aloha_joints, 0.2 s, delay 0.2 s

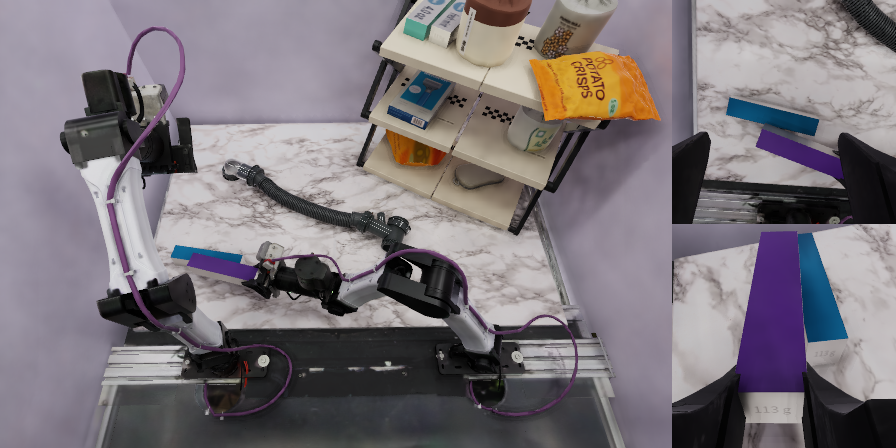R joints 70 127 64 59 -5 0, 188 251 89, 26 96 -7, 96 -27 -2, 33. L joints 14 92 124 -84 7 7, 321 370 349, 61 4 -79, 8 -100 0, 85. Camera -156 39 940, 50 0 -87, -1 -100 0
[0.250, 1.605, 2.163, -1.464, 0.122, 0.127, 1.00, 1.214, 2.214, 1.120, 1.034, -0.088, 0.000, 0.39]

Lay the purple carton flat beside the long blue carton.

[0.250, 1.605, 2.163, -1.464, 0.122, 0.127, 1.00, 1.253, 2.424, 1.341, 1.043, -0.142, -0.018, 0.00]
